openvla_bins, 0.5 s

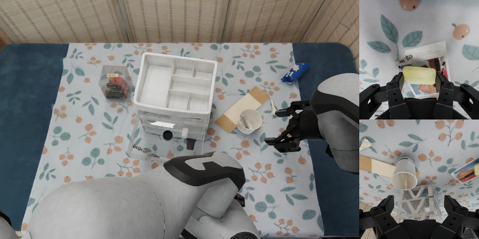R 260 22 726, -50 8 86, -45 82 -34, 83. L 109 228 798, -1 -2 100, -100 7 -1, 52. Camera 858, -1 -39 -92

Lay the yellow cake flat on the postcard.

128 128 128 128 128 128 247 128 129 132 128 128 128 52
